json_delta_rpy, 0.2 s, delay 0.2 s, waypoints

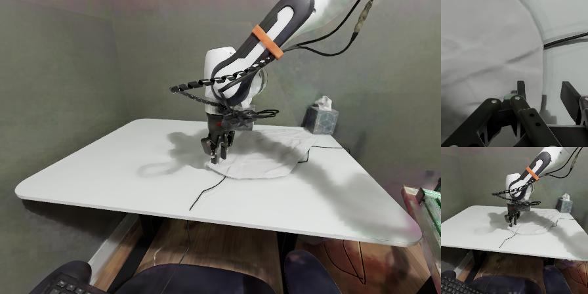R 664 -50 60, -1 0 -100, 22 98 0, 45. Camera 351 456 390, 47 -77 -43, -85 -52 1

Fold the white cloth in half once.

{"arm": {"position": {"x": -8.9, "y": 5.3, "z": -12.2}, "rotation": {"roll": -0.2, "pitch": -0.5, "yaw": -0.3}, "grip": 0.50}}
